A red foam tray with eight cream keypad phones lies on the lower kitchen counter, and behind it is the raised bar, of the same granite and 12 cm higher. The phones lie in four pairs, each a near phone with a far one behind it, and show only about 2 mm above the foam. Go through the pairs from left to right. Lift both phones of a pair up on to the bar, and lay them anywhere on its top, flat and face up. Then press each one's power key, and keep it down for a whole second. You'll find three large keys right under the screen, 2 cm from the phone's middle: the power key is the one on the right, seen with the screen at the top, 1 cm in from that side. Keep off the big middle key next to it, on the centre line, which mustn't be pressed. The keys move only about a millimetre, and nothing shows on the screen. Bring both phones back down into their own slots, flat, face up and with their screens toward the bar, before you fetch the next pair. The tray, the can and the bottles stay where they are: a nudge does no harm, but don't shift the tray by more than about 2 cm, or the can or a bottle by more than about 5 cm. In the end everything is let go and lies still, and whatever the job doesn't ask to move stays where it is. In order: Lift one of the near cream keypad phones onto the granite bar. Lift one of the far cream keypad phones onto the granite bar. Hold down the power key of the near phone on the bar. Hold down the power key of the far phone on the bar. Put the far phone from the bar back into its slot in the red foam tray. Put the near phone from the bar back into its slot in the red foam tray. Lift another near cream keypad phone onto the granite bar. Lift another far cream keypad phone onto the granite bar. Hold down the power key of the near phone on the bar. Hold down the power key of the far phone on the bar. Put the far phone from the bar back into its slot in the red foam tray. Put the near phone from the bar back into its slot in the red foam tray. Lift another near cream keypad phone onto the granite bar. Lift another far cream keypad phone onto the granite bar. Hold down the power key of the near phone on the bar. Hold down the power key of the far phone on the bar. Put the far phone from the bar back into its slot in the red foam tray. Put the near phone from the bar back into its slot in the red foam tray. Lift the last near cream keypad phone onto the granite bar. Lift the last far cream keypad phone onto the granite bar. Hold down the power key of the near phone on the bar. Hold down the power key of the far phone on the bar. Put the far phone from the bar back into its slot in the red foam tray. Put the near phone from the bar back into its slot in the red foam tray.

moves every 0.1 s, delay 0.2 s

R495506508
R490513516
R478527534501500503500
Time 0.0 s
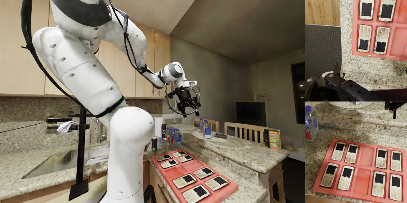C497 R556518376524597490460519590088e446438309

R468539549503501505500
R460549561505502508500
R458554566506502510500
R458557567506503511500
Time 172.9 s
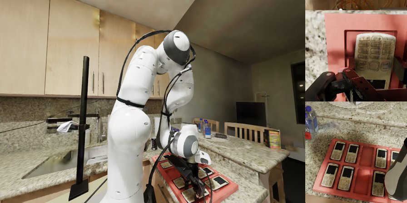C497 R545610362500600501461499592057e515444342

R499500496499501501485
R497489495499501501485
R496478494
R501454498
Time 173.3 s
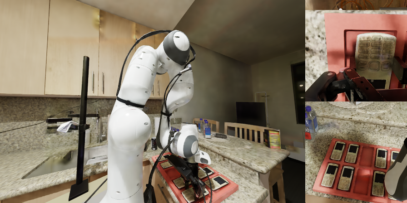C497 R545610362500600502461499592055e514443342

R508432502
R529424515e411465482
R544422523498498498490e422472491
R558431534498497498490
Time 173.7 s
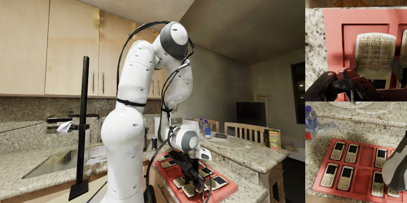C497 R546606364498600503463497593055e511441337

R565446542499497499490
R568461544
R571471545
R574478547499500503490
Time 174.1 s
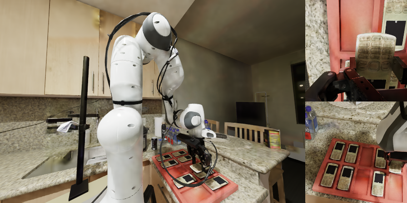C497 R564584375502600502460499592055e496435335

R576482550499500503490e562524502
R578486552499500503490e567531504
R580489554499501503490
R582493555499501503490
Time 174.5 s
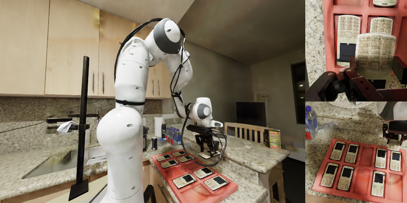C497 R584575388502600502458500591055e505438337

R582496557499501503490
R581500558499501503490
R580503558
R577506554
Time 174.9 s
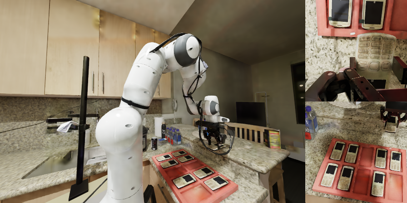C497 R607572403502600502458499591055e522449340

R574508550499501502490
R564512542
R556515536
R542518525
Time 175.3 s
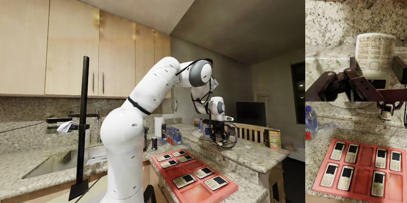C497 R624572416501600502457499590055e536463347

R532519518
R521517510
R514514504
R509508501
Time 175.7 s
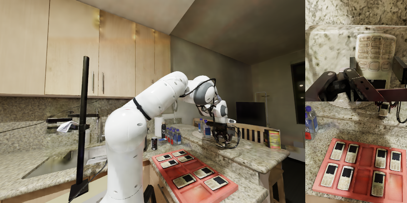C497 R637579426500600502459498591055e544482355

R506504499
R505500499
R504500499
R504500498
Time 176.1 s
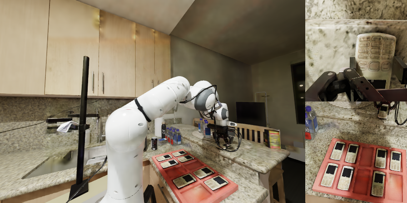C497 R639584427499600502459498591055e546488357

R503500498
R503500498
R503500498
R503500498
R503500498
R503500498
R503500498
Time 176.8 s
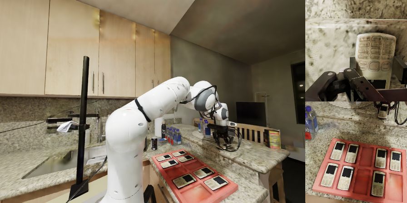C497 R639584427499600502459498591055e546488357

R503500498
R502500498
R502500498
R501500498
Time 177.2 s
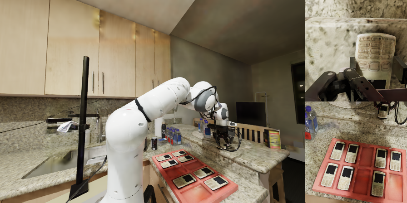C497 R639584427499600501458499591055e546489357

hold
hold
hold
R499498500500499500531
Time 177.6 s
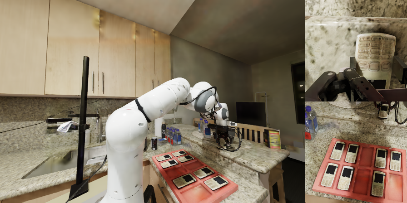C497 R640584427500600501458499591055e546489357

R498496500500499500531
R497486500500500500531
R496476501500500500522
R484468491500500500512
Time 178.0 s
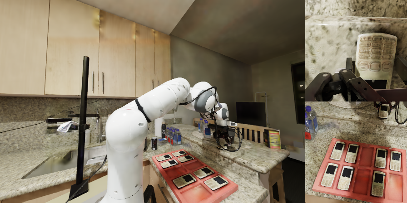C497 R640584426500600501458499591069e546489357

R471462480
R454467466
R441474455500502501500
R427485445501503501500
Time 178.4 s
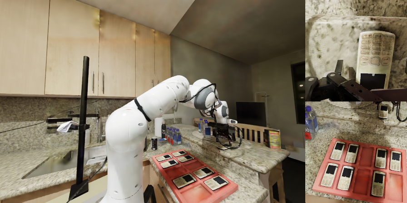C497 R640579425501600500457500590086e544484355

R416493438501504502500
R406503433501504502500
R399512429500504502500
R398521429500504502500
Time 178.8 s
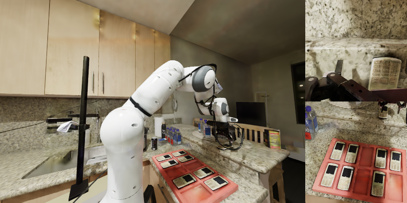C497 R629575413501600501457500590086e538466346

R401525431500505501500
R407528434501505500500
R412531437502505499500
R424535446502505499500
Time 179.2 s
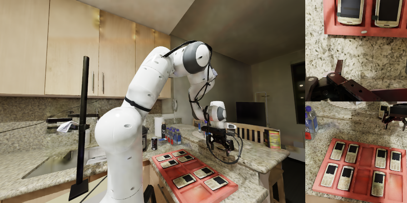C497 R607583395499600499458500591086e528453338

R435537453501505499500
R453535466501504498500
R466533477501504498500
R478528488501504498500
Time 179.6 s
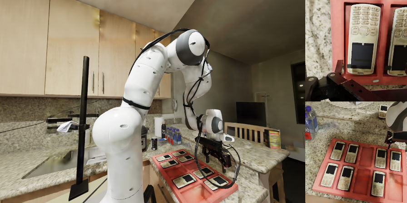C497 R589596380498600500460499592086e524448335

R484526496501504499500e508508510
R488521501501503499500e507508511
R490517502501503499500
R492512503501503499500
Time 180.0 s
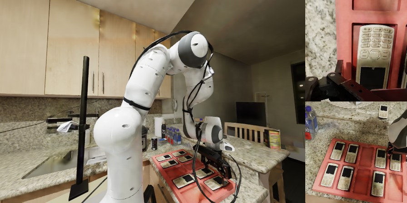C497 R584605375499600500461499592086e527450335

R494508502501503498500
R496506502501503498500
R496504502501503498500
R495502502501503499500
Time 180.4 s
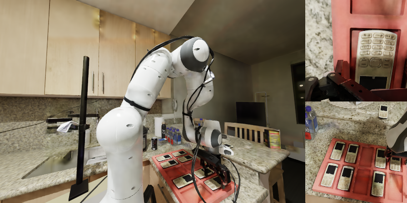C497 R583609376498600500460500592086e529453337

R495500502501503499500
R495499502502503499500
R495499502502503499500
R495498502501503499500
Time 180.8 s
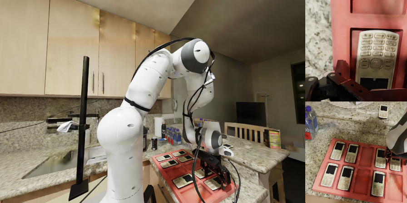C497 R583611376499600500460500592086e530454338

R494499501501503499500
R493499500
R494498499
R495498498
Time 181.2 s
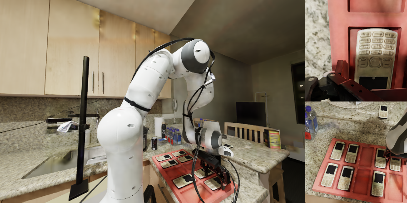C497 R584611376499600501462499593086e530454338

R498497498
R499496498
R500496499
R500496499
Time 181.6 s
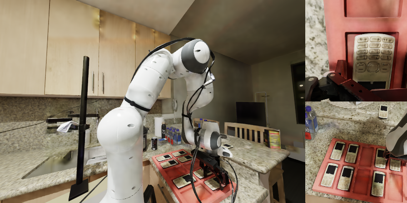C497 R582612376499600501463499593086e530454338

R500497499
R500498499
hold
hold
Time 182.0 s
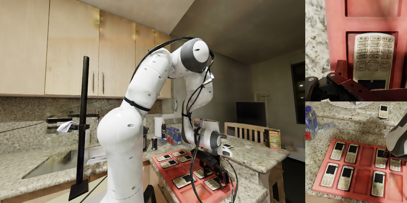C497 R582611376500600501463499593086e529453338

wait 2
R500502500
R500504499
R500504499
R500504500
R500503501
R500503501
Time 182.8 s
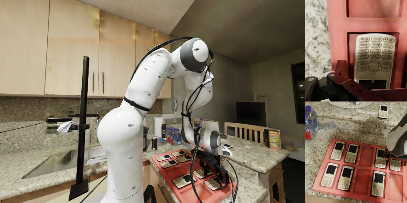C497 R582610376500600501463499593086e529453338

R500503501
R500503501
R500503501
R500503501
R500503501
R500503501
R501502501
R502501501
R502501501
R503500501
